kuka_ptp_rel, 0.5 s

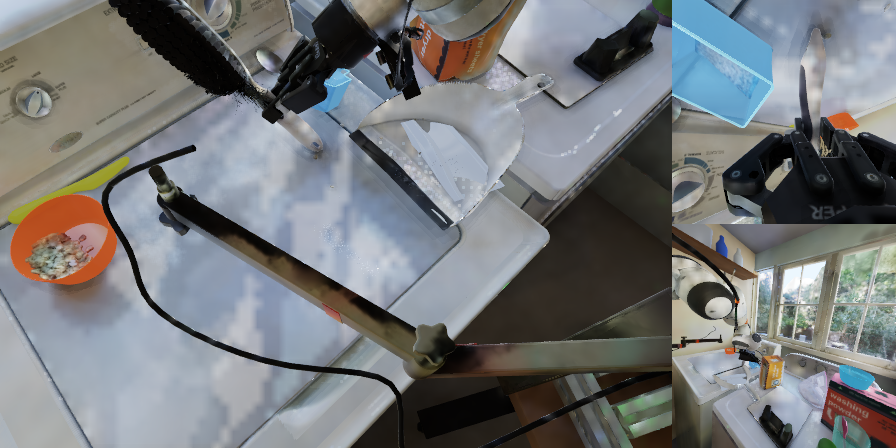R joints -2 42 49 -112 47 163 -86, 531 -482 80, 76 5 -65, 16 95 26, 23. Camera 566 -62 533, -13 -44 -89, -96 28 0

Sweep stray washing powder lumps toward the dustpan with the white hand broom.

PTP_REL {A1 -0.53, A2 -0.31, A3 1.42, A4 -1.76, A5 1.42, A6 1.56, A7 -1.07}
GRIP(0.0)
